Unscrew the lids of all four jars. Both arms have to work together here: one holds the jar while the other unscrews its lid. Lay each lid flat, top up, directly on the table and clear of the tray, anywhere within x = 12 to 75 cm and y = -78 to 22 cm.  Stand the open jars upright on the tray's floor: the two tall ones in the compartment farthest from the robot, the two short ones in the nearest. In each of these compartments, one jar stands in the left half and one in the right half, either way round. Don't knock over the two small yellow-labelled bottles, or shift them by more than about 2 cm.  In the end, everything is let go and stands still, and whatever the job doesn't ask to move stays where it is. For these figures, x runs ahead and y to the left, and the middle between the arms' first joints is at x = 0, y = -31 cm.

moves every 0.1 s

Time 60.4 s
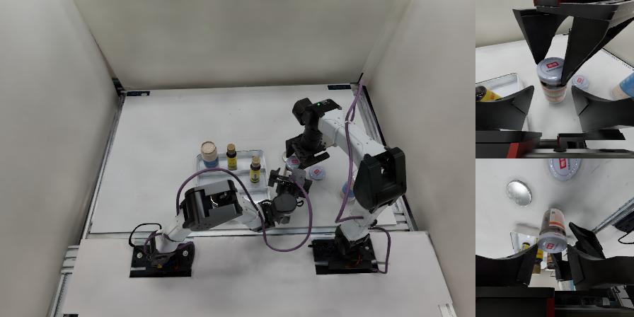C559 R548707366499600499543499410062 L546713363532501595595501468085

R500496497 L507499509500503500500
R501497497 L506499508500503500500
R502497498 L506499508500503500500
R502498498 L507499508500503500500
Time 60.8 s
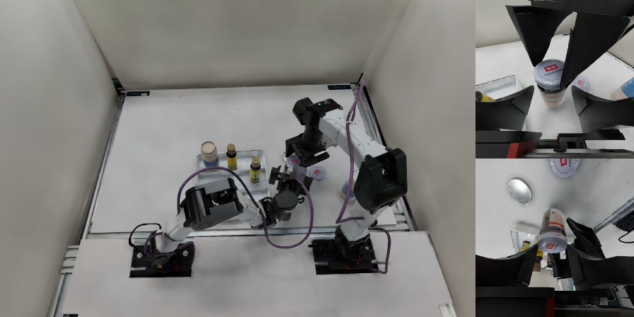C559 R548706366498600499543500410062 L546713365532502595595501468085

R502500498 L506500506500503500500
L505500504
L503500502
L503499501
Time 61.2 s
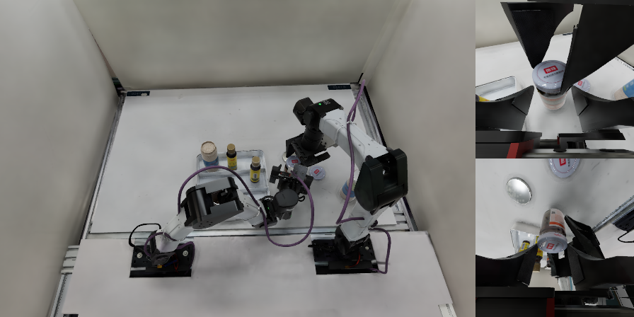C559 R548706366498600499543500410062 L547713366532502595595502468085

L503499501
L503499501
L503499501
L502499501
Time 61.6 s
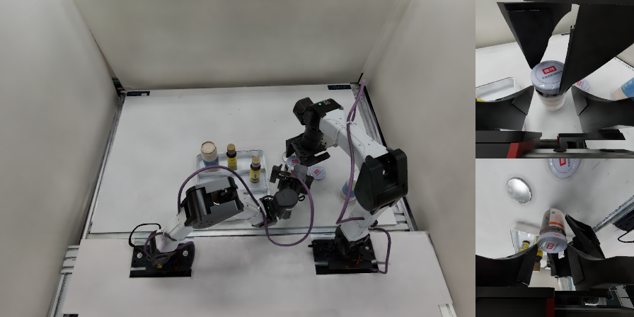C559 R548706366498600499544500410062 L548714367534502594594502466085

hold
hold
hold
hold
hold
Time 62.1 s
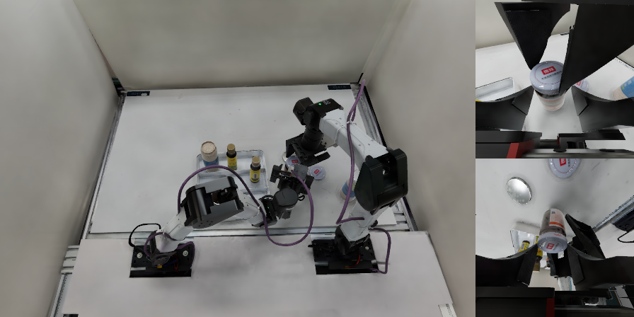C559 R548706366498600499544500410062 L548714367535502594594502465085

L500499500500500499460
L500499500500500499460
L500499500500500499460
L501499500500500499460
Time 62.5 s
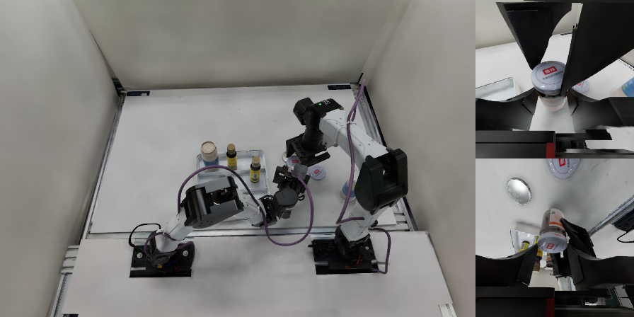C559 R548706366498600499544500410062 L548714367534502594594502466061

L500499500500500499460
L500498500500500499460
R500501499500487500490
R500500500500475500490
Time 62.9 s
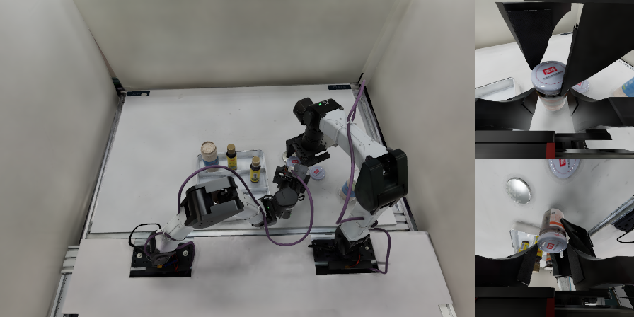C559 R548706366498600499546500411062 L548714367534502594594502466061

R500500500501453500490
R500500501501435499490
R500501501501421498490
R500500501502414498490
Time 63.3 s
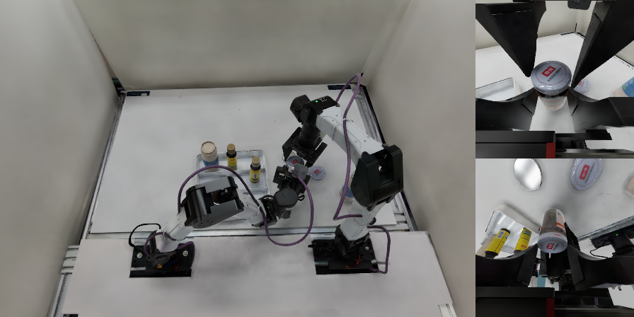C559 R548706366497600500585502447062 L548714367535502594594503465061

R500500501502414499490
R500501502502415499490
R500501502501426498490
R499501502500438498490
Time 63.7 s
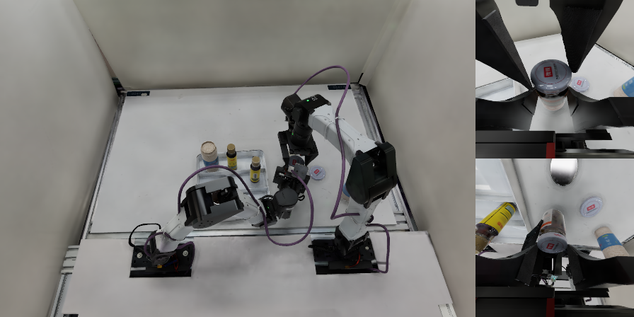C559 R548705366497600502598503519062 L548714367535503594594503465061

R499499502499459498490
R499498502498475498490 L500497500
R499496503497487498490 L500496500
R498494505498493498490 L500496500
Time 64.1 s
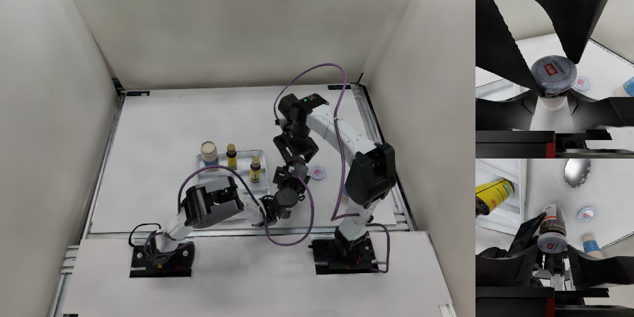C559 R548703365497600500590503544062 L548715367535503594594503465061

R497494506499496498490 L501496500
R497497505499498498490 L500496500
R497498504498498498490 L501496500
R497497505498498498490 L501496500
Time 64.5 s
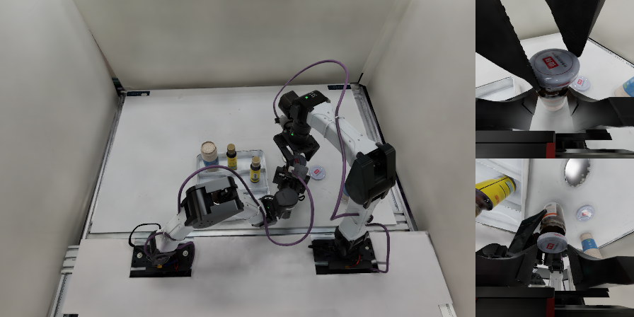C559 R549700364497600500589503545062 L548714367535503594594503465061

R497495506 L501496500
R497498506 L501497500
R497502505 L500498500
R497505505
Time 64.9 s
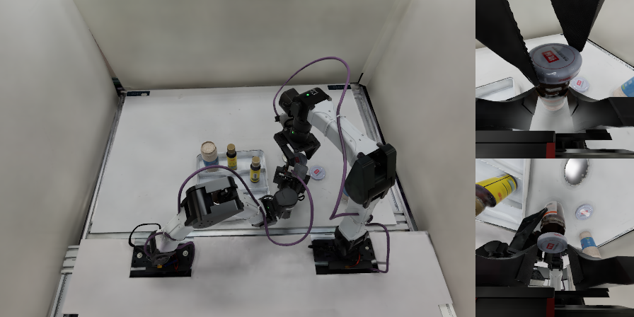C559 R549698364497600500589503546062 L548714367535502594594502465061

R496505506
R496505506
R498503504
hold
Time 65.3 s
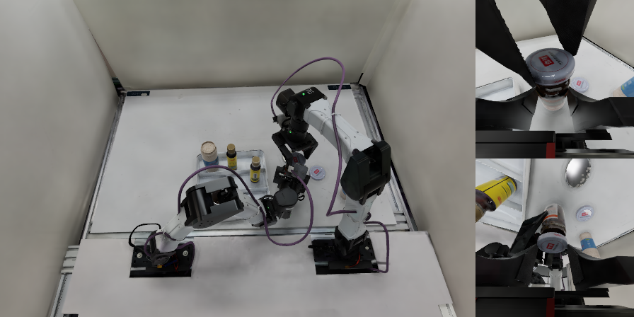C559 R548700366498600498588503547062 L548714367535502594594502465061

R500498501
hold
hold
hold
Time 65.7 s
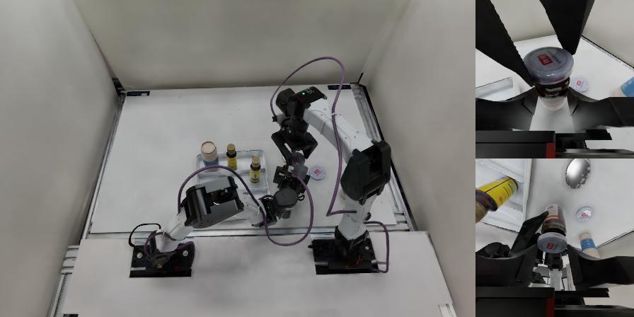C559 R547699366498600498588503547062 L548714367535502594594502465061

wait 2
R506497503501503500490
R511494507501506500490
R522491514501511500490 L496496496
R531489520501515500490 L491492492
R539496523500519500490 L484484485499499500490
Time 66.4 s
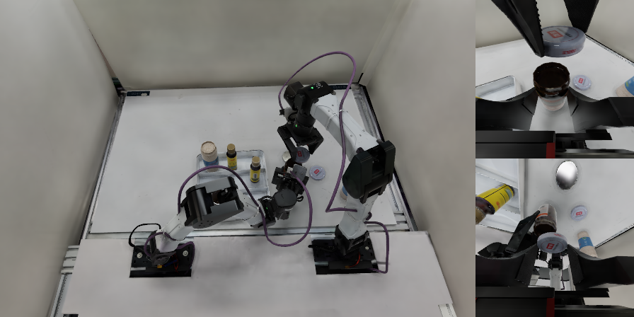C559 R553696370497600501592503539062 L546716366535504594594504465061

R541504523499520499490 L478472481
R534509518498518499490 L481461480500498495490
R530514519498517499490 L478457476500498494490
R529518520500517499490 L474463475499497495490
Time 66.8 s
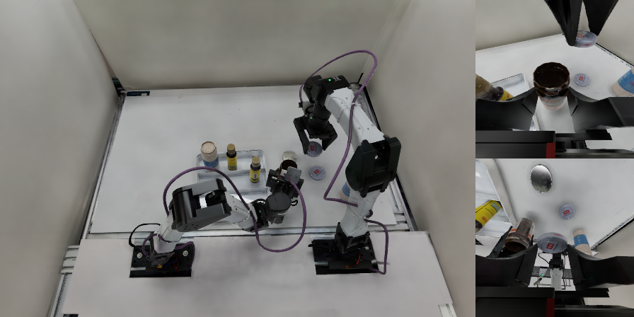C559 R564698376497600499597503522062 L540708360535503594594502465061

R530522523501518499490 L465472473498496498490
R532528525502519499490 L460479474498495500490
R533534525501519499490 L458482475498495500490
R532540523500518498490 L457485476498495500490
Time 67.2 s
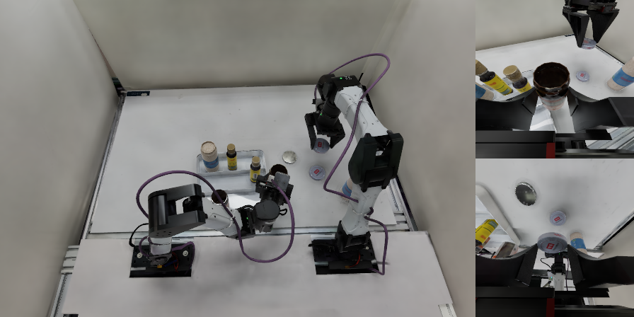C559 R573704383497600501600503506062 L529702352534504594594501466061

R522533516499513498490 L468490484498496500490
R521535514500513498490 L470496486499496501490
R522537514500514498490 L471501488499496501490
R526543515500515498490 L466505485498497503490
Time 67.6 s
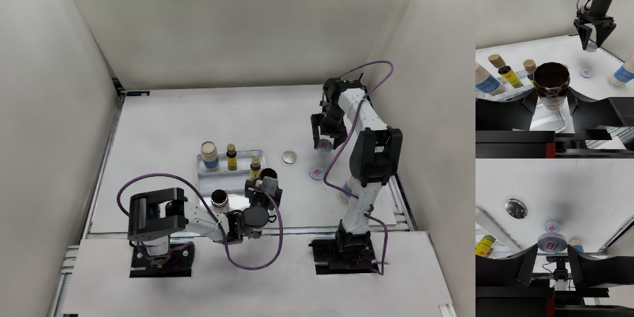C559 R578712387498600501600502495062 L521701347532504595595500468061

R529549516499516498490 L468507487499497501490
R528552515500516498490 L473509490499497500490
R521543511501513498490 L480511493499496500490
R514539508501509498490 L488522496499497500490
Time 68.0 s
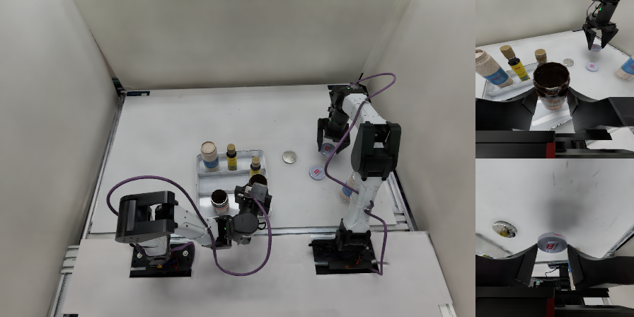C559 R585724391499600499598501482062 L513704344531506595595501469061

R510535506501506499490 L494527497500497498490
R508530504501505499490 L497527498
R506529501500504499490 L498530498
R505525499500504499490 L498523498
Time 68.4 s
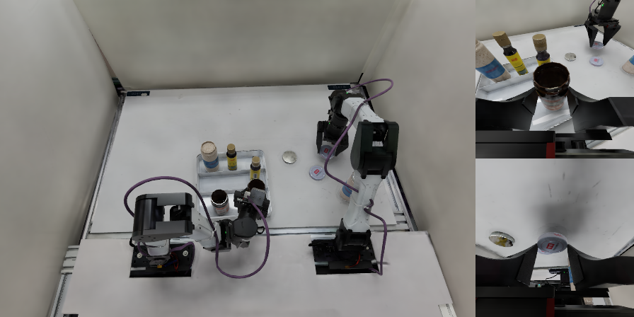C559 R586730392499600501598501481062 L513712344531506595595502469061

R505522499500504499490 L499517499500498497490
R505519498499504499490 L498515499
R505518497499503499490 L497514499
R505518496499503499490 L497513499
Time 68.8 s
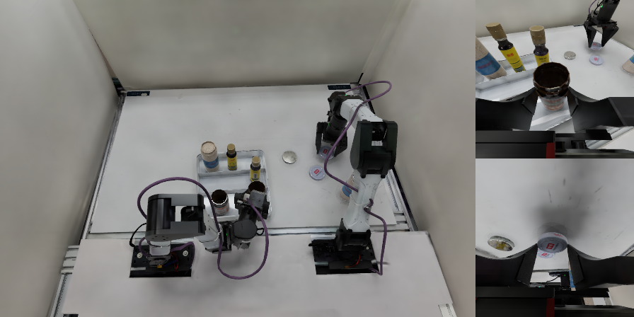C559 R586732393499600502598501481062 L513715344531505595595499469061

R505518495499503499490 L496514499
R505517495498503499490 L496514498
R505514496498503499490 L496514498
R505513495498503499490 L496514498
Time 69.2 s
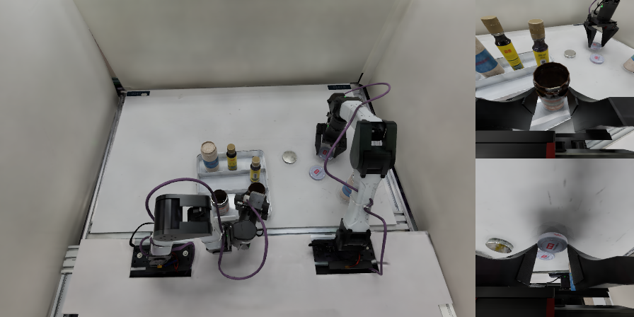C559 R586734393499600501598501481062 L514718344531505595595499469061

R505512495498503499490 L496513499
R505511496499503499490 L496511498
R505511495499503499490 L496508498
R505510495499503499490 L495506498
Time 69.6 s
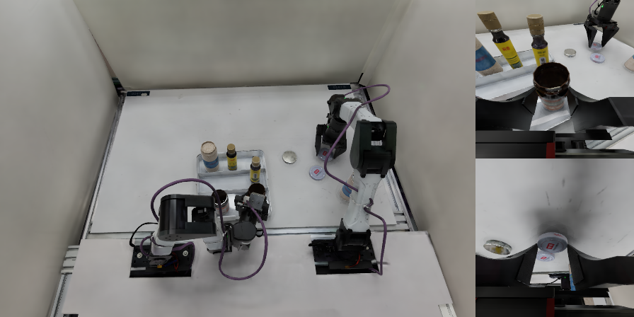C559 R586736392499600501598501479062 L514719344531504595595498469061

R504506497 L495506499500498502490
R502502500 L495507498500498503490
R501501501 L496507499500498503490
L497505499
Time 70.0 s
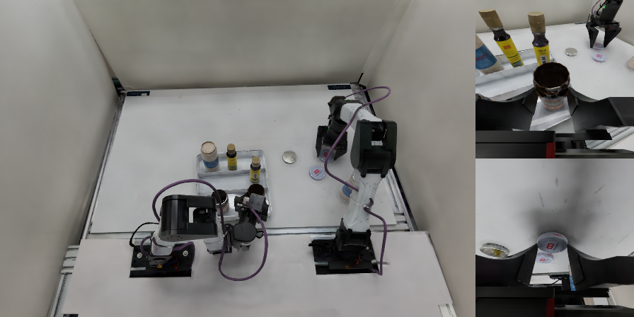C559 R587737392500600501597500478062 L513720344530505595595499470061

L498503500
L498502500
hold
hold
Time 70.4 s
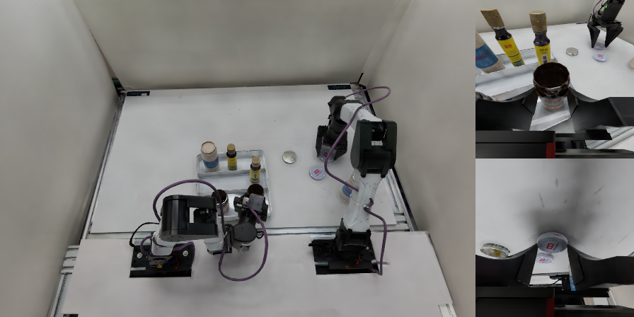C559 R587737392500600501597500478062 L513721344529505596596499471061

hold
R499500499499500500526 L500501500500500501525
R500500499499500500526 L500501500500500501525
R500500499499500500524 L500501500500500501524
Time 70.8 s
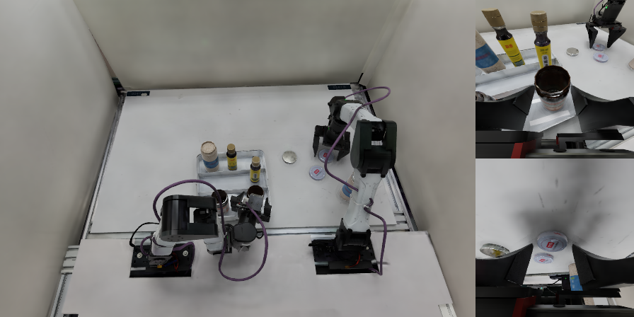C559 R587737392500600501597500478085 L512721344528504596596499472084

hold
R500498499 L501502500
R499498499 L501502500
R500498499 L501502499
R500491499 L499496495
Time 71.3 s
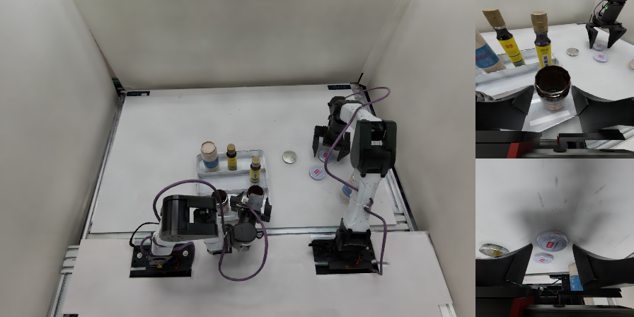C559 R587737392500600500597500478086 L512721344528504596596499472085

R500484500 L498491491
R503469499501503500500 L495480484
R506455501502506500500 L491469480
R514442499504513501500 L492461482500502501500
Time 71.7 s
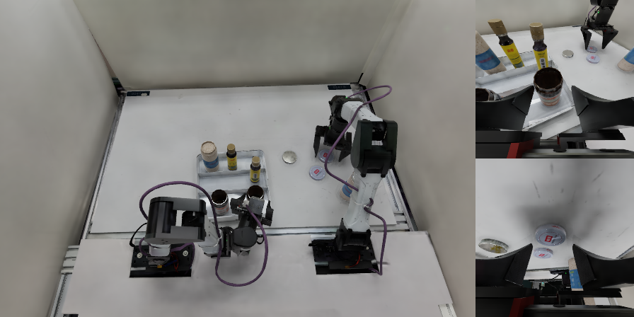C559 R588734390500600496597499475086 L513713338531504595595497469085

R520432494506520501500 L493461486501503503500
R524431488507525502500 L504468493502507506500
R523434485506527502500 L516474496502511508500
R517445486505525503500 L532483499503515508500
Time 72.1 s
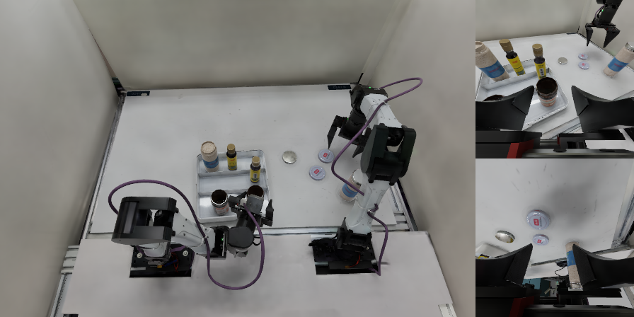C559 R597717387500600499588500453086 L515702335537503593593495464085

R512454487504522503500 L544486500503518506500
R509461489504520503500 L547490502502519505500
R507463489505518503500 L550498504502519505500
R507463491507518503500 L552503505502520505500
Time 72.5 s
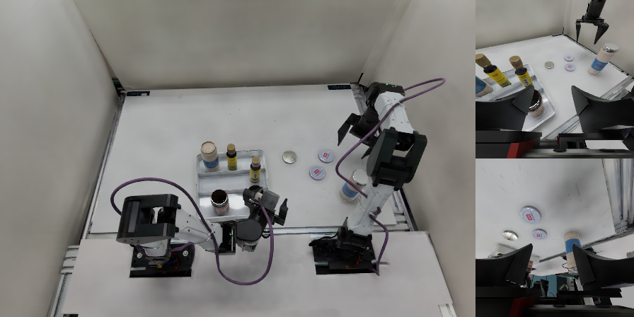C559 R602710382499600498577499436086 L528698336550502586586497450085

R507462491507518503500 L554506504503521504500
R504468495507514502500 L541504502502517503500
R503470495507514502500 L541502502502517501500
R502471494507514502500 L544498503502517499500
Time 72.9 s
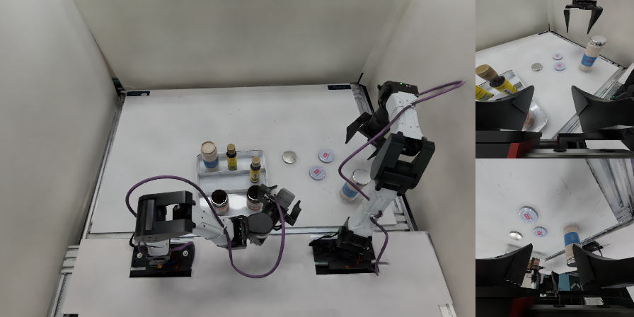C559 R606705379498600499566500425086 L540702337562505578578500438085

R503469492507516502500 L551500505503518499500
R502472494507513502500 L540500505503515499500
R501473492506514502500 L540500504503515498500
R499475491506514502500 L542498504502516497500
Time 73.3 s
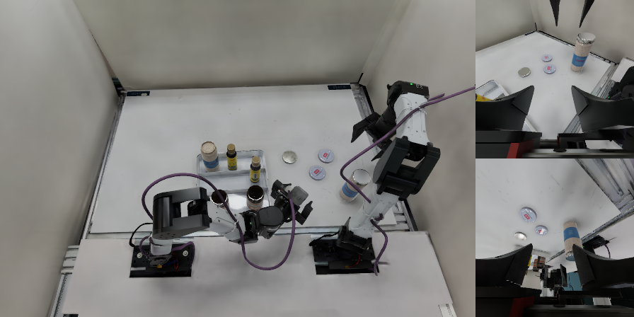C559 R608700376498600501555502416086 L551705339572506570570501428085

R499474489506517502500 L550498506503518496500
R498477491506513501500 L539498505503515496500
R496480489505514502500 L538500504503515497500
R494484487504514502500 L541499503503517496500
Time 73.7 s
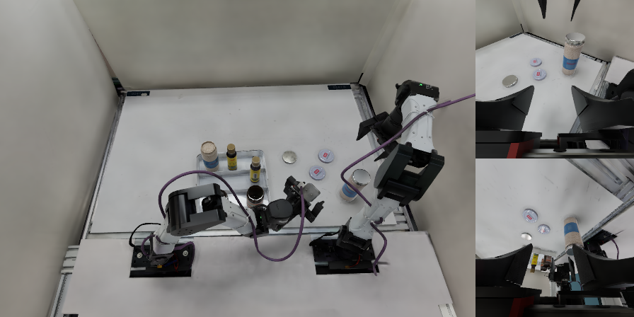C559 R609695373499600504543504410086 L563708341580505560560500420085

R494486483503517503500 L549498505503518495500
R494488486503513503500 L536498506503515496500
R492487484503516502500 L535501505503515497500
R490488482503519502500 L538502504503517497500
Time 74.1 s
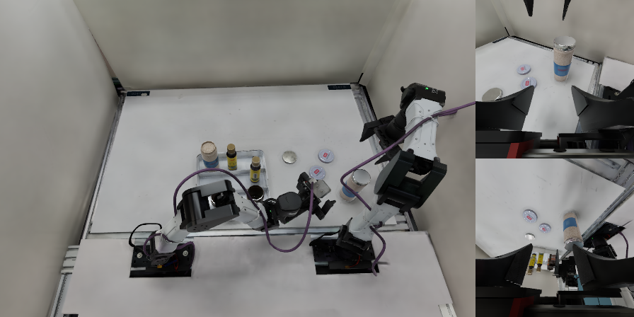C559 R609693368499600505529505405086 L574710343587503549549499413085

R490490483503517502500 L535499504503514496500
R489489481503520502500 L528503504503513498500
R488490480503523502500 L521505503503511500500
R485493476502526502500 L516500502503509499500
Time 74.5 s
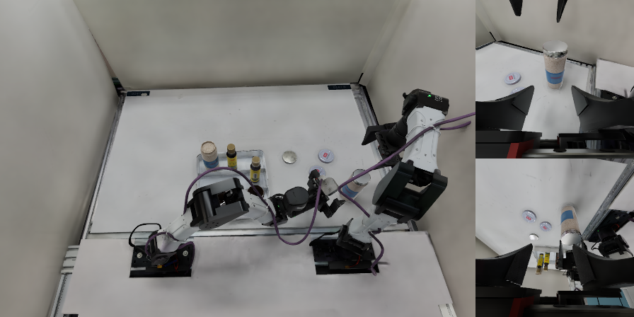C559 R607691362500600505510505401086 L583711344592500540540498408085

R484494475502528502500 L511498503503506499500
R485497477503528502500 L504499503503504500500
R487500480502527501500 L503499504503503500500
R490502484501523501500 L502499505503502500500
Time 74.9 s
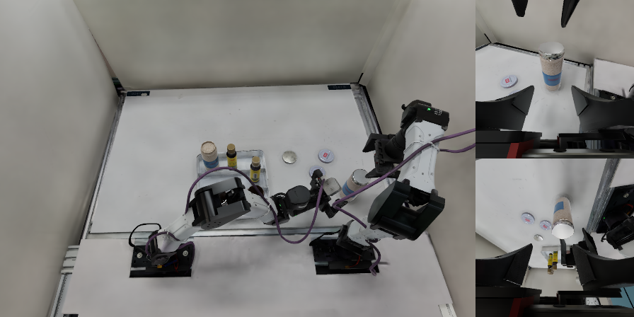C559 R603691355500600506485506401086 L585711343593500537537498407085

R493504489501519501500 L502498506
R495505492501515500500 L501499506
R495506492501513500500 L501499504
R496505494502512499500
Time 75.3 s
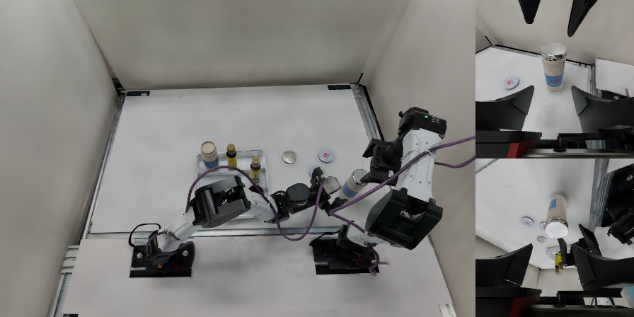C559 R600692351500600505470505405086 L585711345593500536536500407085

R498502497502508498500
R499503498503508498500 L501498498
R499504499503507498500 L500498499
R499505499502506498500 L500498499
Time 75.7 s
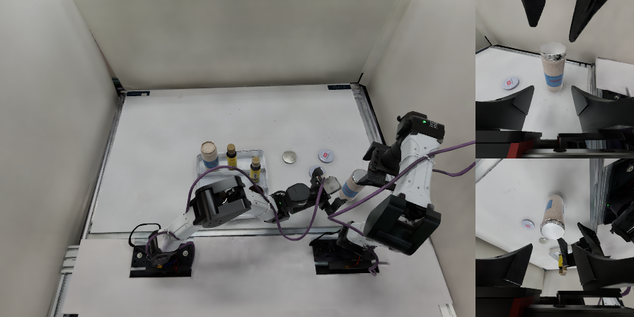C559 R600694349500600505463504407086 L585711345593500536536501407085

R500502501502503498500 L500498499
R501500503503501498500 L500498499
R500500503503500498500 L500498499
R500500503503500498500
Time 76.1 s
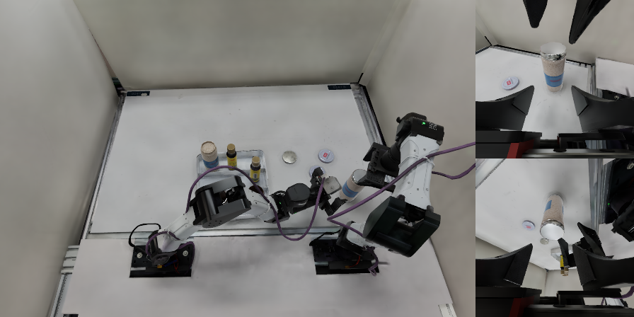C559 R600694349500600505460505408086 L585711345593500536536501407085

R500500502
R500500502
hold
hold
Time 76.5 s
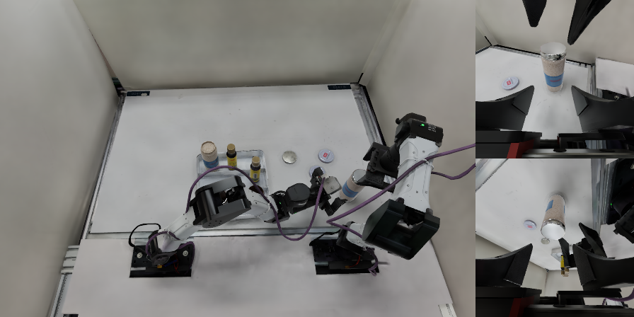C559 R600694350502600507460508408086 L585711345593500536536501407085

hold
hold
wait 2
R500507500497500501500 L505503502
R501514500496500501500 L510507504
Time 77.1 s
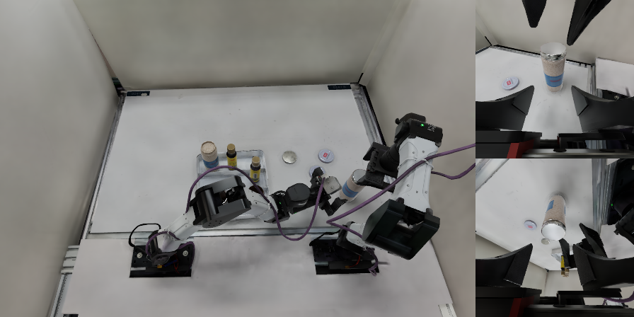C559 R600694350502600507461507408086 L585711345593499536536501407085

R501519500494500502500 L521511507
R502520501494500502500 L526517509
R502516502496500501500 L522519508
R502512502 L519518507499500503500
